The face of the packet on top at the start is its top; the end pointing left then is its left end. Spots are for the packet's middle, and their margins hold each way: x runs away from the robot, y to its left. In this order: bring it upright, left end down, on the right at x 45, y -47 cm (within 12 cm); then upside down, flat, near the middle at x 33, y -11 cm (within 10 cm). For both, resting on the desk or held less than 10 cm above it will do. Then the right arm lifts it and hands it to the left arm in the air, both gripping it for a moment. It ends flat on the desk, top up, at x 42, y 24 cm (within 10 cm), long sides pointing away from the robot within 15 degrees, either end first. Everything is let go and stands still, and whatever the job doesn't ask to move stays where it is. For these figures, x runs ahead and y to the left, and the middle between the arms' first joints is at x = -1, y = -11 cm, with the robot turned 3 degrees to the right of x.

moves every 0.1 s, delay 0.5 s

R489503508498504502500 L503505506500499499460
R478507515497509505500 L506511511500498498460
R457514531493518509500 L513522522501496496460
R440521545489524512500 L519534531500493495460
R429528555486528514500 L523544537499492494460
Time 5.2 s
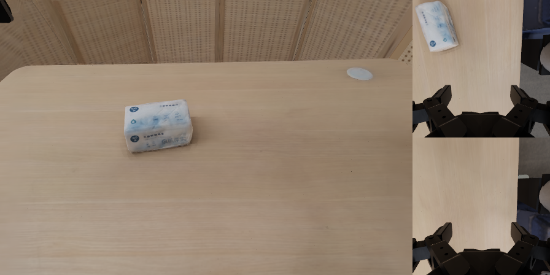C547 R562526305499600498493498400085e557441188 L438525311497600498493498400085e432441194

R425533561483530516500 L525550538498491493460
R424536562482531516500 L526551538497491493473
R426537561482532517500 L526550538497491493487
R427538560481533517500 L526548539498491493500
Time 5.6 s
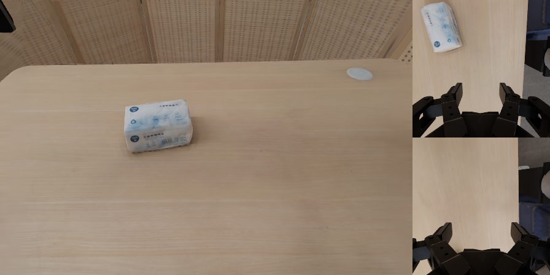C547 R556526308493600497484496401085e557439192 L439526315499600501494501400048e432440197

R427538557481534517500 L526546539498491493500
R429541554480535517500 L525548538499491493500
R430543552480535517500 L523549536499491494499
R435547547478534517500 L521552534499492494499
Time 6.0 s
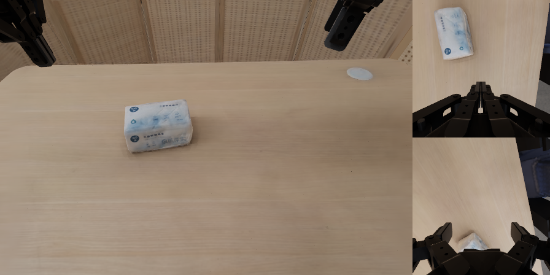C547 R533535325473596488455477414085e557434218 L445540326506600502502502400001e433435213

R439550543477534517500 L520554531498492494499
R448556534476533517500 L517557526498492494499
R455561528475532517500 L514560522499493494499
R471547519481523511500 L510546515499496495499
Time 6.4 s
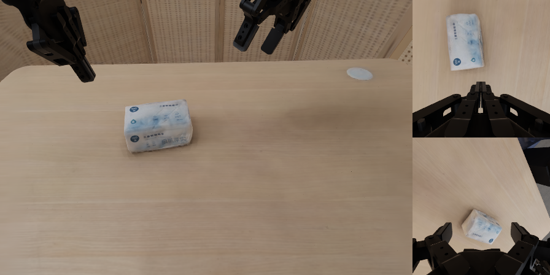C547 R512546339451586485436453439085e555435242 L450552336512599503510502401001e434433230

R484530513488513506500 L506530510499499497499
R491511511494507503500 L505514507
R494498510498505502500 L505504506
R495494507499504501500 L505500505
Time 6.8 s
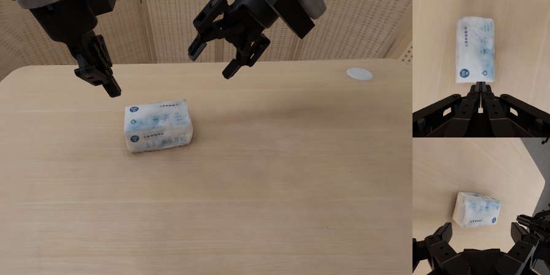C547 R496560348432572487433431474085e553442261 L455567343518598504519501402001e436434246

R496495504499504501500 L505501503
R497498501 L504502501
L503503500
L502503500
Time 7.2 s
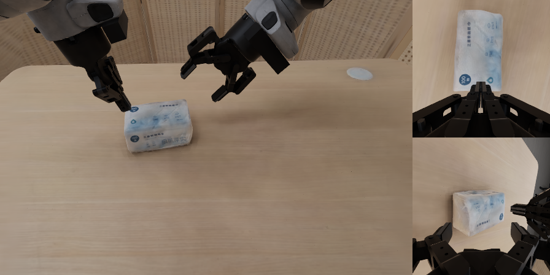C547 R493569350427567486434426487085e552447270 L455574344519598503521499402001e437436255

R501501498 L501503500
R502501498 L500503500
R502501498 L499502501
R502500498
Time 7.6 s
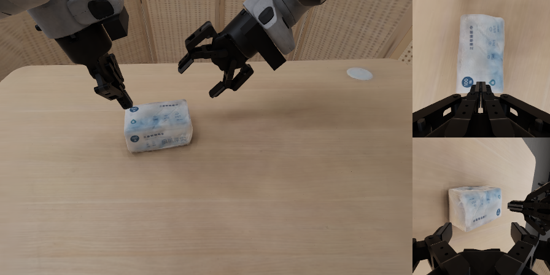C547 R492568352426566488434425489085e552447270 L456573345520598504521500402001e437437255

R501500498
hold
hold
hold
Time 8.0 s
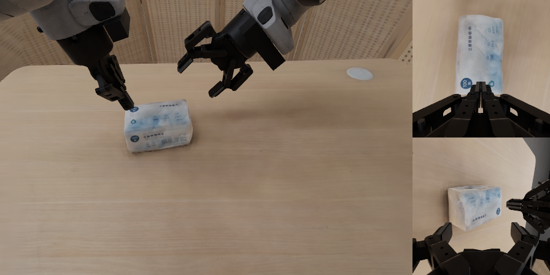C547 R492568352426566488434425490085e552447270 L457574345520598503520499402001e437437255

hold
hold
hold
hold
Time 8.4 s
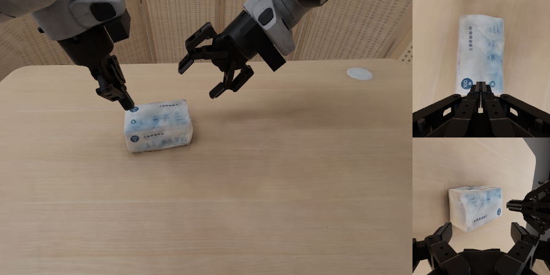C547 R492568351426567488434425490085e552447270 L457574345520598503520499402001e437437256

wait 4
L497506500
L494511501
R499501500 L494518500
R498501500 L494524500
R497502500 L495526498
R496503500 L496526497
R495503500 L497522497
R494504500 L497520496
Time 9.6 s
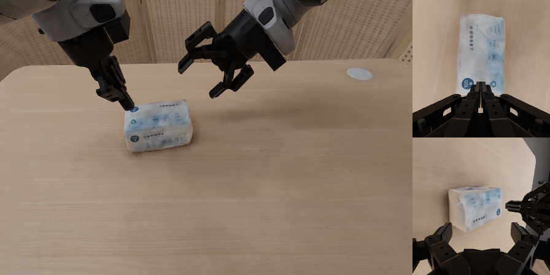C547 R492568351426567488434425490085e552447269 L456576346520598504520500402001e438437257

R493505500 L495518494
R492506500 L491517493
R490507500 L487517492
R489508500 L482516491
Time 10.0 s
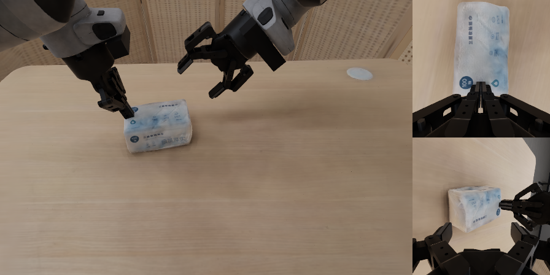C547 R492568351426567488434425490085e552447269 L455581345520598504521500402001e438439261

R488510500 L478515489
R487511501 L476513488
R485513501 L478512487
R484514502 L481510487
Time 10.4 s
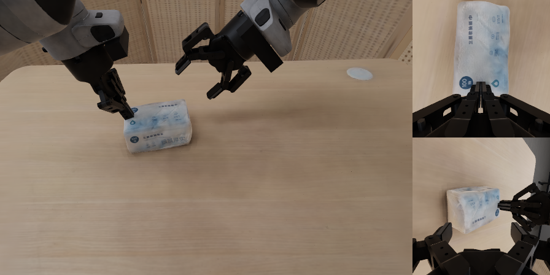C547 R490568351426567489434425490085e552447269 L454582346522598505520500402001e438439261

R483516502 L486508486
R482517502 L489507486
R485516503 L492507486
R489514504 L493508486
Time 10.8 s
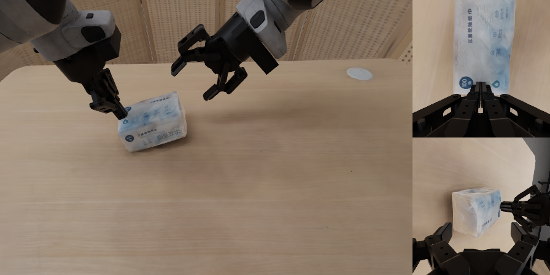C547 R488568350426566489434425490085e552447269 L450582346521598505520501402001e437439262

R492511506 L494508485
R494510507 L494508485
R494509507 L494508485
R494508507 L494508485
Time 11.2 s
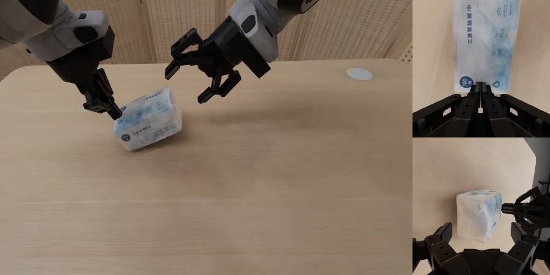C547 R485570349426567489434426490085e551447270 L447582346521598506521501402001e436439262

R495507506 L494508485
R497504505 L494508485
R500502503 L494508485
R501499501 L494508485
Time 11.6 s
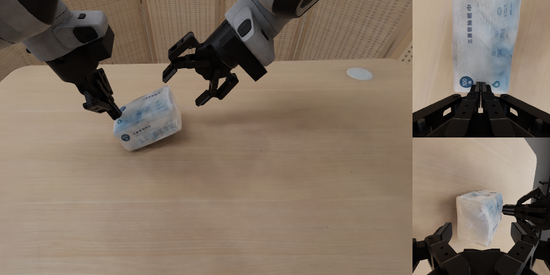C547 R484571349426567489434426490085e550448271 L447582346521598506521501402001e436439262

R502497500 L494508485
R501496498 L494508485
R501497497 L494508485
R501497497 L494508485
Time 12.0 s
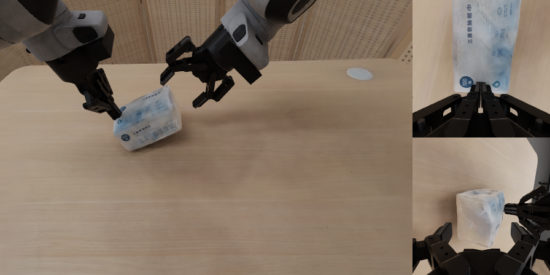C547 R482573350426567488434425490085e549450273 L447582346521598506521501402001e436439262

R501497497 L494508485
R501497497 L494508485
R501497497 L494508485
R501497497 L494508485
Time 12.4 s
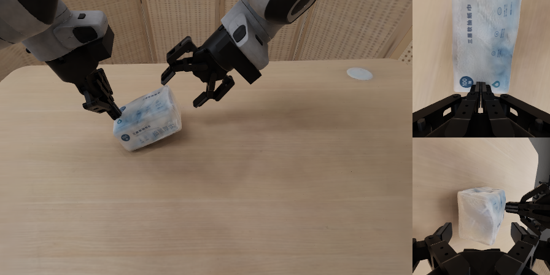C547 R482574351426567489434425490085e549450274 L447582346521598506521501402001e436439262

R501497497 L494508485
R501497497 L494508485
R501497497 L494508485
R501498497 L495508485
R501499497 L495508485
R501500498 L495508485
L495508485
L495508485
L495508485
L495508485
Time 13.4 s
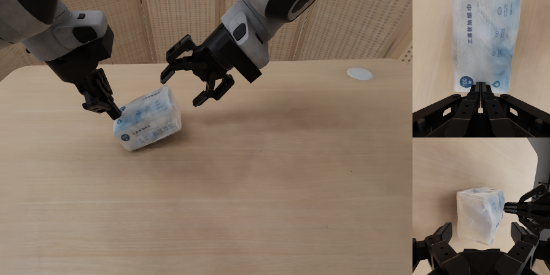C547 R482573351426566488434425489085e549450273 L447582346521598506521501402001e436439262

R498509500499502501500 L495508485
R497518500499504502500 L495508485
R493523499499503501500 L495508485
R489526500 L495508485
R489531503500500500500 L495508485
R489534505501500501500 L495508485
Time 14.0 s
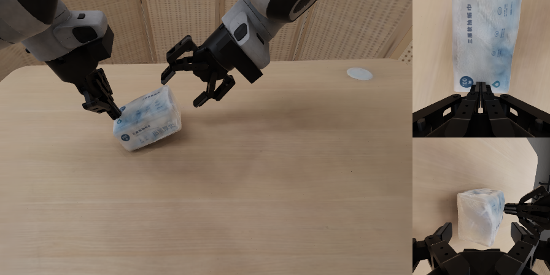C547 R483573350426566488434425490085e549449273 L447582346521598506521501402001e436439262

R490532507500500505500 L495508485
R491529509500500508500 L495508485
R487524510499500513500 L495508485
R482519510499500517500 L495508485
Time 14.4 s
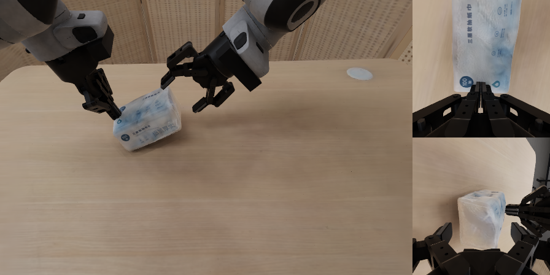C547 R482575348425565489435424493085e549450274 L447582346521598506521501402001e436439262

R477515510498500519500 L495508485
R472512509498500519500 L495508485
R472508509498500517500 L495508485
R474505509499501515500 L495508485
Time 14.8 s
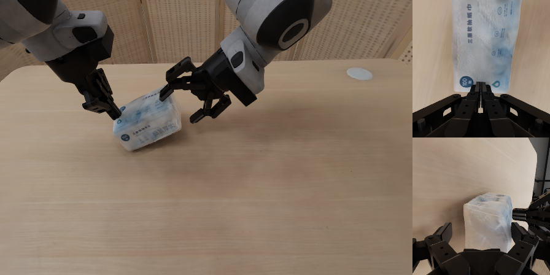C547 R480582347422562489438422493085e548453277 L447582346521598506521501402001e436439262

R484502510500501510500 L495508485
R494501511500501506500 L495508485
R498501511500500504460 L495508485
R499502510500500503460 L495508485
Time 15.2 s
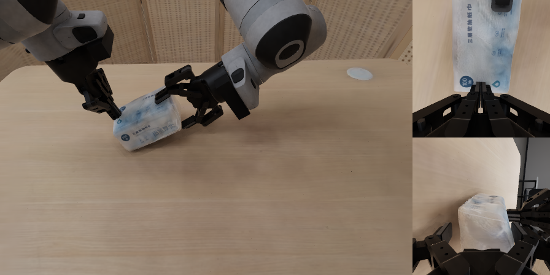C547 R475584346413548488452412495085e550458283 L447582346521598506521501402001e436439262

R498503508500500503460 L495508485
R496504507500500503460 L497507485498501501499
R495504506500499502460 L498508485498501501499
R495504506500499502460 L498508485498501501499
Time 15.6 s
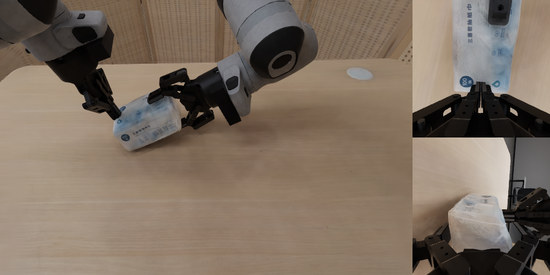C547 R471583346410541488459409496084e551462286 L447582346521598506521501402001e436439262

R495504506500499502460 L498508485498501501499
R495504506 L498508485497501501499
R496504505 L499508484497501501499
R497503504 L500508483497502501499
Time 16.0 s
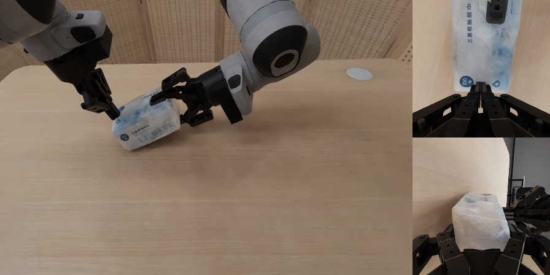C547 R472583347409541489460409496062e552462286 L446582346521598506521501402001e436439262

R498502504 L501508483497502501499
R499502503 L500497489498501500499
R499501503 L499485496499501499499
R507490502504498496490 L490471494498502498499
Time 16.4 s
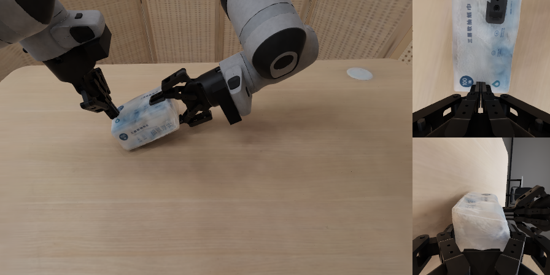C547 R471583348409539488461408496062e552463287 L446582347521598507522502402001e436439262

R514479501508495493490 L482458491497503498499
R539466497515489487490 L473448488496504497540
R562454493522484481490 L466442485496504497540
R583449489525480478490 L464441482496505496540
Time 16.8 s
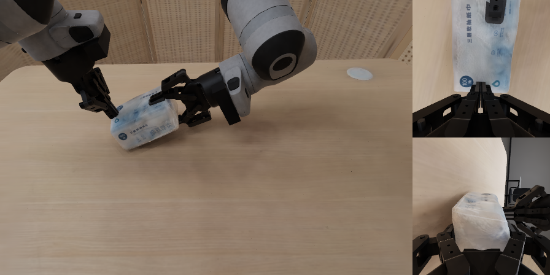C547 R470584348408538488463407496063e553464288 L445581347521598507522503402001e435439261

R595449484526479477490 L464443480495506496540
R600456477525478477490 L466446479494507496540
R600463473523477478490 L468447479494508495540
R599472471522475478490 L472447478493509494536
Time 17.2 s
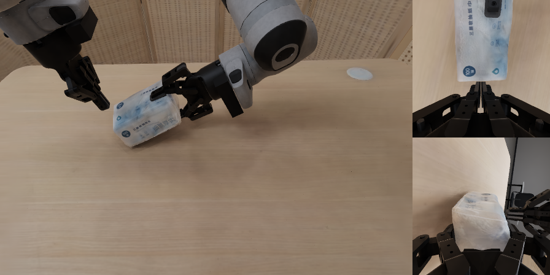C547 R475579350412545484458411482063e554460284 L440571347524597504520499402015e433437254

R597476472521474479490 L475446477491510494524
R596480474521474479490 L486445476490512493513
R595482475521473479490 L497445476489513492500
R595485476521472478490 L515452478489513493500
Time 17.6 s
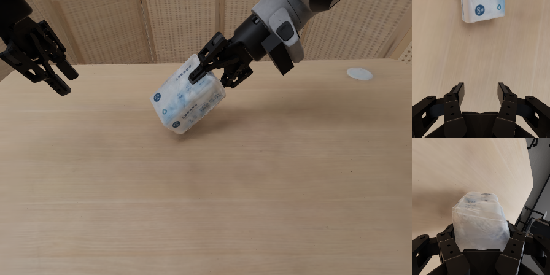C547 R499568352427566481448429453063e556449273 L431558344530595500516495401055e431434245

R594487477522471478490 L528460479490512494500
R589491477521470477490 L540471482491510495500
R584495478520470477490 L549478484492508496500
R572502479518469477490 L556484486493506496500
